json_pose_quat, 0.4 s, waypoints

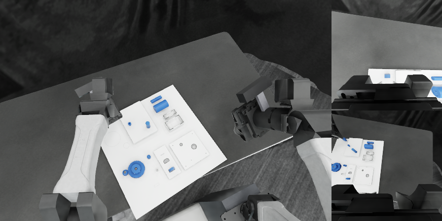R 239 -316 173, 54 11 -83, 18 -98 -1, 59. L 493 65 58, 49 7 -87, 14 -99 0, 34. Camera 147 0 762, 38 -18 -91, -43 -90 0
{"right": {"position": [0.239, -0.316, 0.173], "rotation": [0.032, -0.953, -0.087, -0.288], "gripper": 0.059}, "left": {"position": [0.493, 0.065, 0.058], "rotation": [0.019, -0.965, -0.066, -0.254], "gripper": 0.034}}

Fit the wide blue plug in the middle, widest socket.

{"left": {"position": [0.506, 0.067, 0.033], "rotation": [0.014, -0.964, -0.063, -0.257]}}
